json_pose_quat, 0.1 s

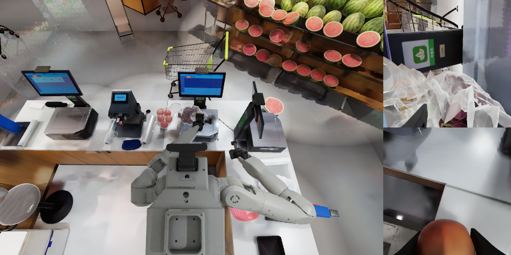R 369 -356 168, 50 15 -85, 28 -96 0, 43. L 647 -91 304, 84 -15 -53, -53 5 -85, 39. Camera -111 -24 1471, 48 1 -88, 0 -100 -1
{"right": {"position": [0.369, -0.356, 0.168], "rotation": [0.041, -0.953, -0.138, -0.268], "gripper": 0.043}, "left": {"position": [0.647, -0.091, 0.304], "rotation": [0.304, -0.576, 0.657, -0.379], "gripper": 0.039}}

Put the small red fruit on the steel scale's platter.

{"right": {"rotation": [0.041, -0.953, -0.138, -0.267], "gripper": 0.038}, "left": {"position": [0.652, -0.091, 0.321], "rotation": [0.321, -0.566, 0.649, -0.395], "gripper": 0.033}}
